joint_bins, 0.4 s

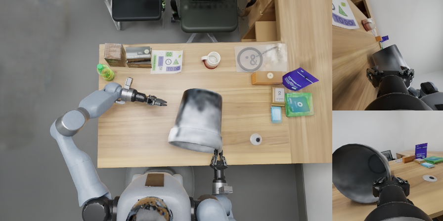R joints 33 -70 -134 136 38 24 2, 229 -323 892, 96 -5 -28, -11 -97 -21, 16. L joints 152 64 -70 -67 -132 25 74, 453 -50 908, -23 -97 -6, -29 1 96, 103. Camera 284 -42 2089, 11 0 -99, 0 -100 0

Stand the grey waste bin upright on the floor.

70 127 175 141 177 132 100 0 128 128 128 128 128 128 128 255
